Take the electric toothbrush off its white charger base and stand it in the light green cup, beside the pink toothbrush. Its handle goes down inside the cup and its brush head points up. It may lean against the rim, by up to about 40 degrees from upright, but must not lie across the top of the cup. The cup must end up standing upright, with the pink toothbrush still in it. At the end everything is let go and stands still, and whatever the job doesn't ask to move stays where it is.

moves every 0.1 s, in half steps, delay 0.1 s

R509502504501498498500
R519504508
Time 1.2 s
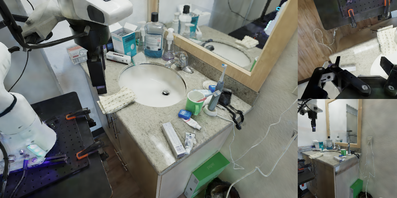C545 R470567335498600502478498597089e353489316

R547510517503492493500
R571514527507486488500
R606522543509480484500
R632528554512474481500
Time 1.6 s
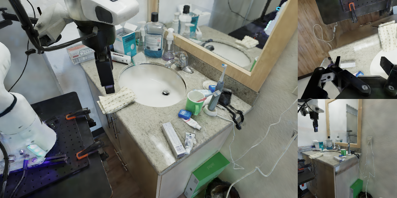C545 R477568336503600503475498597089e357487316

R656534563515470478500
R669538567515468478500
R678540568515468478494
R682540568514468476494
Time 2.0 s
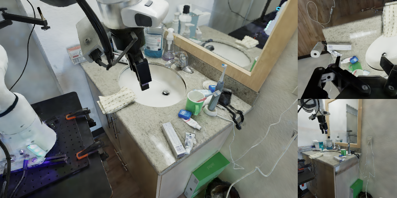C545 R497572345516598511461496592088e372482316

R684542568512466475488
R685544566512466475492
R686546567511466474487
R689548566509468471493
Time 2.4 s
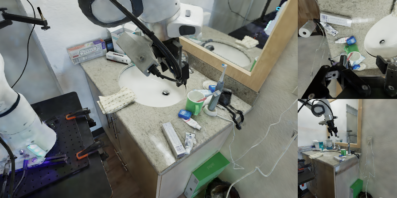C545 R522578356526594523446494584074e395478323

R683550564508468471492
R678552562506470470500
R655550554500478478500
R636546547497486486500
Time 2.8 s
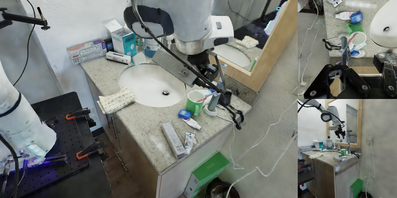C545 R545584366534588534434496575064e416480337

R602534537497492492500
R574524530498494495500
R543512517
R523504507
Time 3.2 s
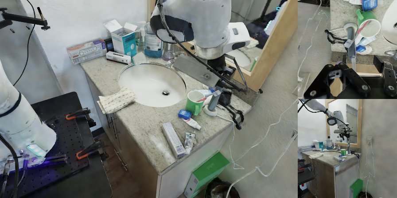C545 R559590372536587533432501573064e428486348

R512498503
R506496502
R501498503
hold
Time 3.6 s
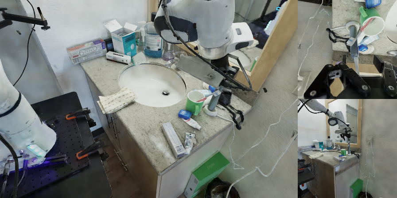C545 R562590372537587533432502573064e430488349

hold
hold
hold
hold
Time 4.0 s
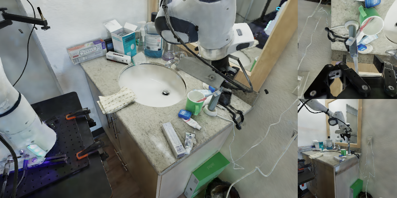C545 R561590372536586535431500572064e431488349

hold
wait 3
R509514504
R518528509
R532550517501500503500
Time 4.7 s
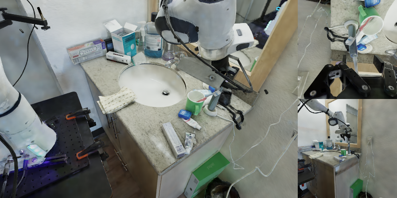C545 R562591373536586535430500572064e431488349

R544566524
R551576529
R554582533
R545566527
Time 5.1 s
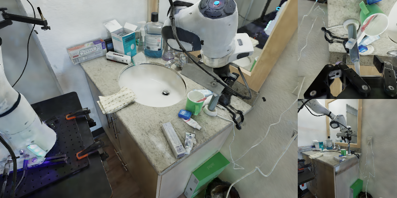C545 R566599376535586536430498572064e437493353

R539550520
R529526509
R521508502
R514498497
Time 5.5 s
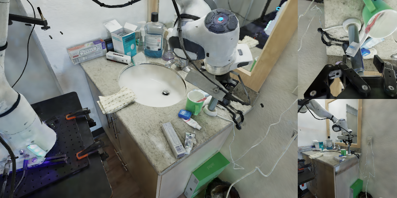C545 R570608380533587536430497571064e444499356

R510494497
R505494498500500496460
R503496497499500497460
R501498498499500497460
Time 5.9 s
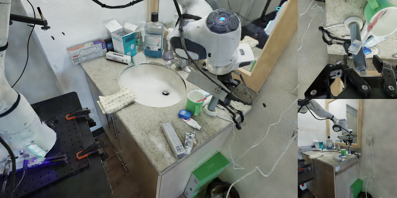C545 R571607380534587536430498571056e444499356

R501500498498500499460
R498500499500500500460
R498500499500500500469
R496494498500500500471
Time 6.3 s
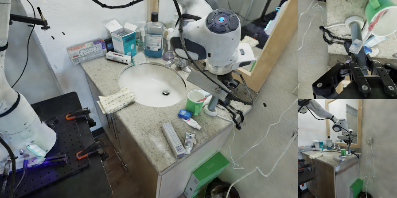C545 R572607380535586536430499571028e444499356

R494490498500500500472
R494480498500500500471
R493470497
R493452497
R491436496
R489414495
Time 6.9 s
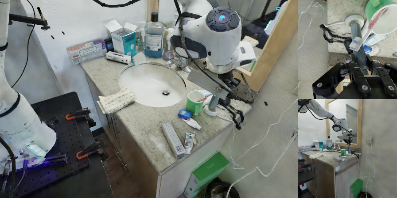C545 R572605380536586536430499571028e444499356

R486398497498498504490
R468396509500494506490
R452398523501494507490
R423432531501494507490
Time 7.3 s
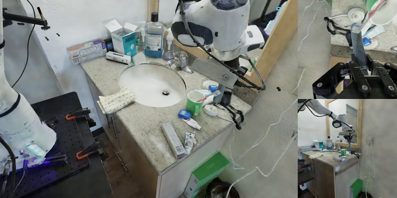C545 R573592380537585537428501569028e439494353

R397466536501494509490
R388492526498494510490
R391502514499496508490
R413500501
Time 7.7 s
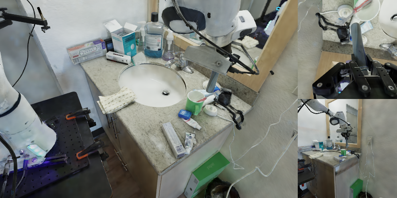C545 R564586386534585539425500566028e433489351

R431496496
R451494493
R464492492
R474492494
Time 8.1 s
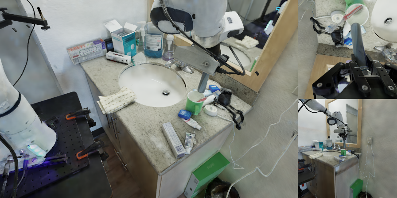C545 R556587386533586540424499565028e428486349

R478492495
R482492497
R482492497
R484492498
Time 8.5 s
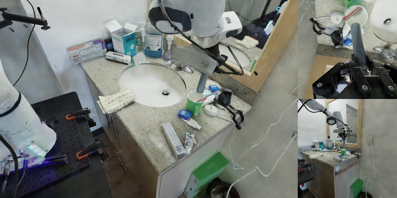C545 R555587386533586539424499565028e427486348

R488494497
R493496495
R498500495
hold
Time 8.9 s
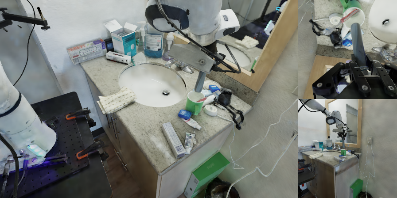C545 R553586386532586539425499566028e425485347

R504502500
R504502502
R504502502
R504502502
R504502502
R504502502
R504502502
R504502502
R504502502
R504502502
R504502502
R504502500
R504502500
R504500502
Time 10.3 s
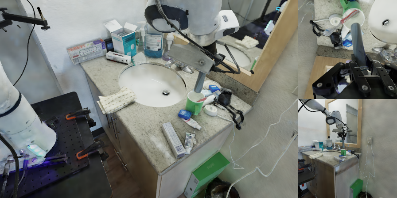C545 R553586386532586539425498566028e425485347

R504498502
R504498502
R504498502
hold
hold
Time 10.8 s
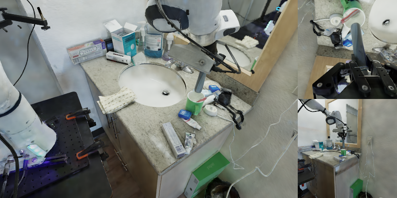C545 R553586386533586539425499566028e425485347

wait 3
R500510500
R503518499
R504538500
R508554501
R509570504
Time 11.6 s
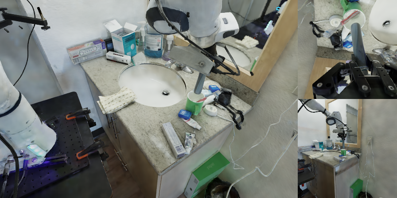C545 R553589386532587538425498566028e427486349

R510580502
R511584500
R510584497
R510574496
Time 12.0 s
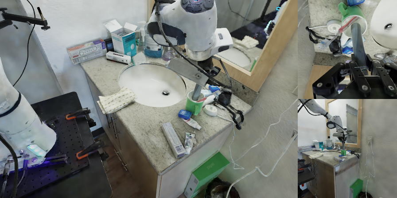C545 R553601387531587538426498567028e431489352

R509562495
R509546495
R508534497
R508518497
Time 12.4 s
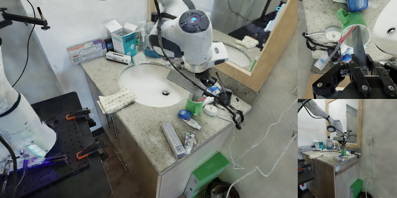C545 R554611386531587537426498567028e436492354

R508506497
R506504496502498496524
R503502497502498496524
R503502497502498496524
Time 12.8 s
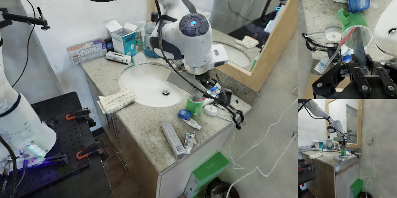C545 R554612387531587538425498567032e437493355

R502504496502498496516
R499498493501498498506
R494490489
R484466481
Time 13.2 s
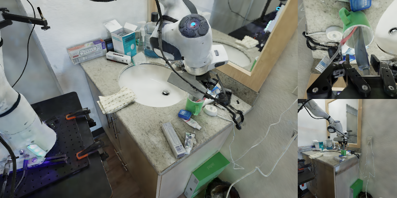C545 R555612386532587538425499566052e437493354

R474444474
R455416456
R435398441
R419400439
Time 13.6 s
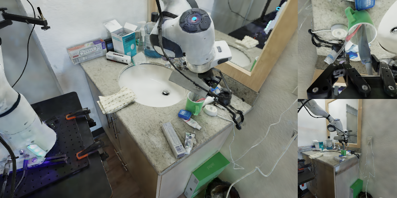C545 R556606382535586537425502566052e434491352

R410410444503500508500
R415436459505500509500
R424458474503500508500
R438480488503500510500
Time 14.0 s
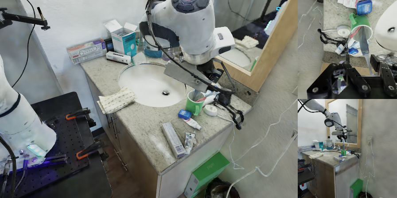C545 R550593374536585538425502566052e425484344

R450494497501500509500
R459500501501500509500
R465502501501500509500
R467500502501500509500
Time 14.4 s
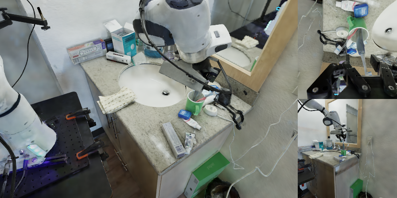C545 R547591372536585538425502566052e421482342

R469498502501500507500
R473496502501500507500
R480494501
R489496500
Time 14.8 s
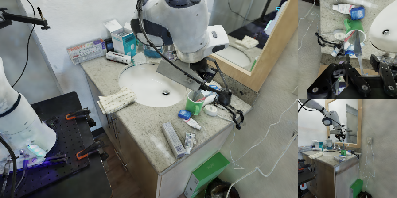C545 R544591373533586538425500566052e420482341

R496498498
hold
R504502500
R504502502
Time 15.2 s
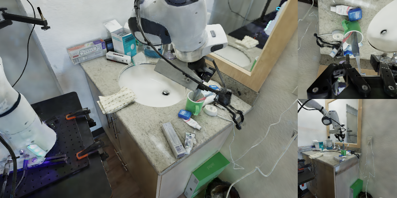C545 R543591373532587538425498566052e419481340

R504502502
R504502500
R504502500
R504502500
R504502500
R504502500
R504502500
R504502500
R504502500
R504502500
R504502500
R504500500
R506500500
R504498500
R504500500
hold
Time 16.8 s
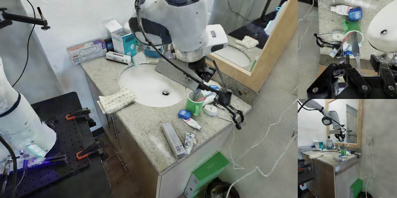C545 R543591373532587538425499566052e419481340

hold
hold
hold
hold
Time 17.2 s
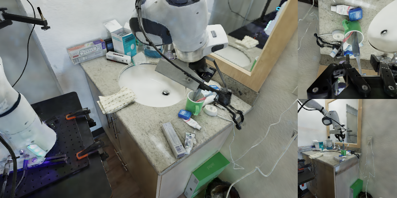C545 R543591373532587538425499566052e419482341

hold
hold
hold
hold
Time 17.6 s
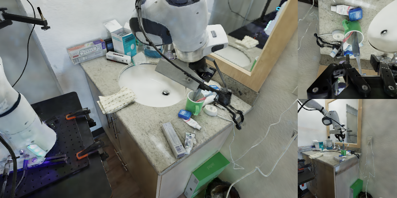C545 R543591373532587538425499566052e419482341

hold
hold
hold
hold
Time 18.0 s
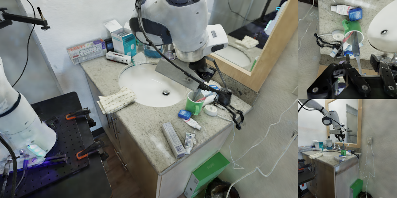C545 R543591373532587538425499566052e419482341

done
